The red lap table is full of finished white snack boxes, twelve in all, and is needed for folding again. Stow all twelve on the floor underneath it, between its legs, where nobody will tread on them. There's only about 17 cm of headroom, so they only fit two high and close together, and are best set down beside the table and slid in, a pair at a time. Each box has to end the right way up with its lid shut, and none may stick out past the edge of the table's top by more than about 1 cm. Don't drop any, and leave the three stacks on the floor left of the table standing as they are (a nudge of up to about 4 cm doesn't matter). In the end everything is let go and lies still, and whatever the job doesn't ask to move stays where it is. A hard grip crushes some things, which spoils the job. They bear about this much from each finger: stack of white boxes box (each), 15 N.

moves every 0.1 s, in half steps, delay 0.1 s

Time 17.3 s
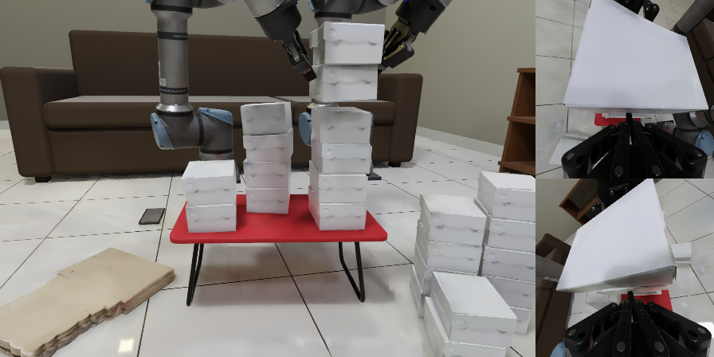C517 R525501442551572546507550414000 L557501444453584527492466594001

R485490457 L477492454500504502500
R485490457 L477492454
R487492466 L480492462
R487494466498502498500 L480494462
R488496464 L480496460502502500500
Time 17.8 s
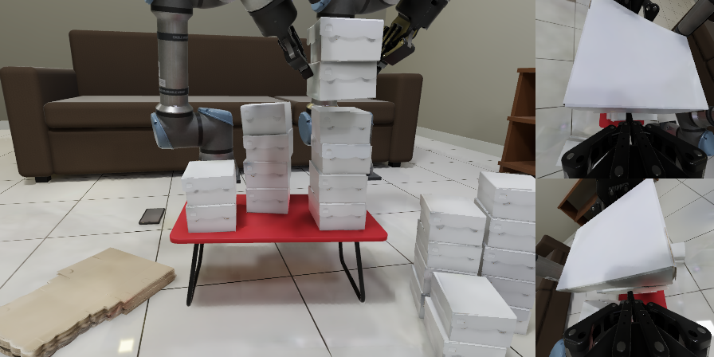C517 R523500436551573546505550414000 L555500438453584527494466594001

R486496461500504498500 L478498458502504500500
R485496457 L479498454
R486496459 L479498456
R486498459 L479502456
R484502459500502500500 L479504456500502502500
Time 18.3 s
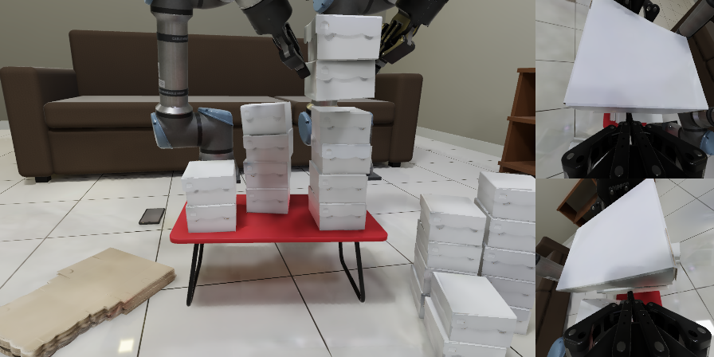C517 R521500430552572545504551414000 L552500431454584528495466594001

R484504459 L477508456
R486506461498504500500 L478508460
R486510463 L478512460500504502500
R486514463 L478516460
R486518463 L478518460
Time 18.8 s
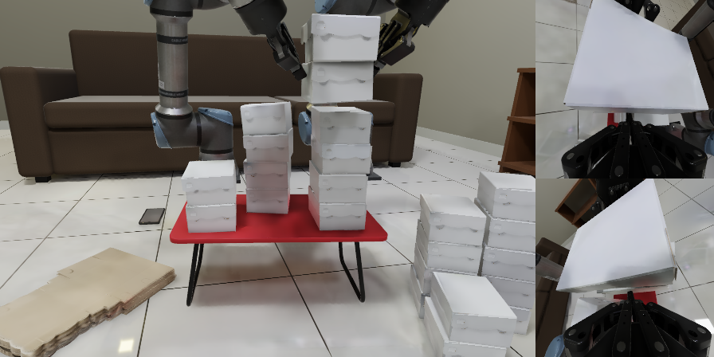C517 R518501425553573544503550414000 L550501425454584529496466594001

R487516466 L479518464
R487520468 L479522466
R487524470 L479526468
R487528470500502498500 L479530468
R487532470 L479534468
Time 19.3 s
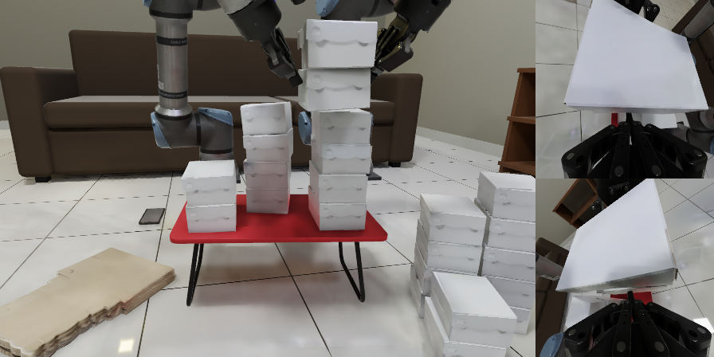C517 R516504420553573544502550413000 L548504420454584529497466594001

R488530472 L480532471500502502500
R490534474 L482536473
R491536478 L483538477
R491538480 L483540479
R491542482 L483544481
